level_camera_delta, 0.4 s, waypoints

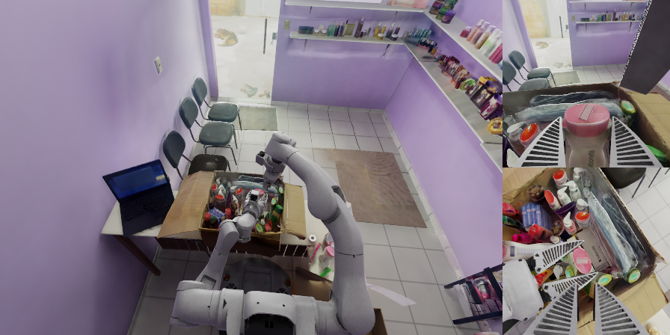R 102 953 667, -10 99 7, 62 1 78, 23. L 64 1055 691, 22 50 84, 97 0 -26, 70. Camera 1324, 2 77 64, 100 -2 0

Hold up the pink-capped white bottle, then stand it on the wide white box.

R538456485500500500501 L500500500500500500495
